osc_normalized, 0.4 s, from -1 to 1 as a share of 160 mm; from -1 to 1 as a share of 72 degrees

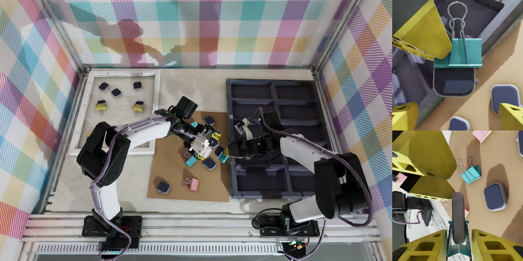R 233 -99 118, 1 86 -51, 28 -49 -82, 19. L 261 -43 113, -17 -75 -64, -63 58 -51, 70. Camera -167 10 960, 51 0 -86, 0 -100 -1

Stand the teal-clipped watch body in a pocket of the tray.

[0.248, -0.302, 0.040, -0.176, 0.072, -0.204, 0.86, -0.174, 0.195, -0.090, 0.312, 0.141, 0.173, -0.50]
